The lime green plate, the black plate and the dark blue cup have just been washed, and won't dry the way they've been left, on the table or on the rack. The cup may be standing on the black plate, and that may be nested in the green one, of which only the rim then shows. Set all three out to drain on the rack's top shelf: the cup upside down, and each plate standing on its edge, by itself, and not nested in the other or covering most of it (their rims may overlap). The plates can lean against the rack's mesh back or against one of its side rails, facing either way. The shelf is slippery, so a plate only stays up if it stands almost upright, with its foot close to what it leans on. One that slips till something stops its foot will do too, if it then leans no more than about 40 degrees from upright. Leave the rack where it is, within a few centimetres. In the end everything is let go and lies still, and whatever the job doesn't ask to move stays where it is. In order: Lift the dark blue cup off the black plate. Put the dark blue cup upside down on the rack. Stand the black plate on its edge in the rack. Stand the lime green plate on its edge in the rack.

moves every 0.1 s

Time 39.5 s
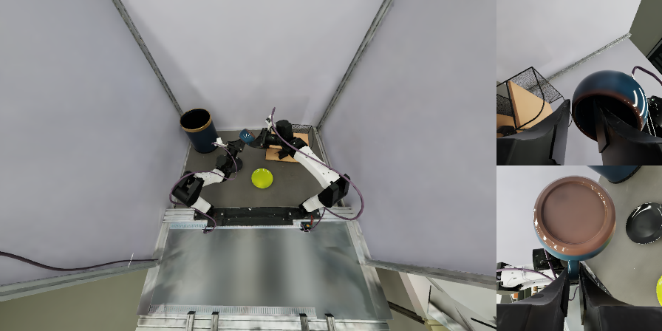C560 R494651367413531538544583534012 L485654384538459583511413452032

L501503500
L500503501
L500503501
L500503501
L501502500
hold
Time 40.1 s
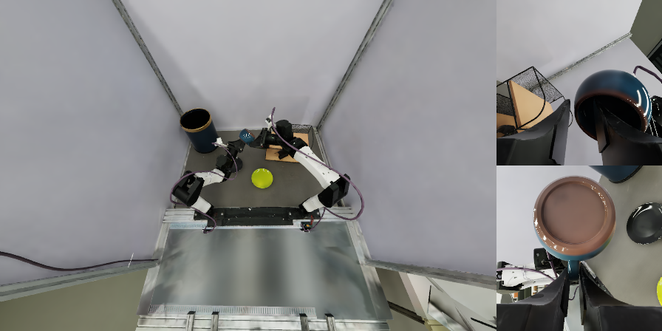C560 R493651367413530538544583535012 L485655385538460583511413453032

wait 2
L490509492
L480517483
L477518479
L470505476502500502500
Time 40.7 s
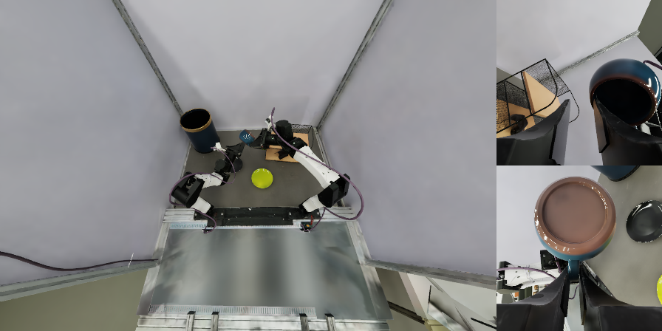C560 R494652367413531537544583534012 L481663381538465585513411457032

R500497501 L468502475500500506500
R513501507504502497490 L470498476499500510500
R527506514506503493490 L475497479497501513500
R537509518508504489490 L482504486494501516500
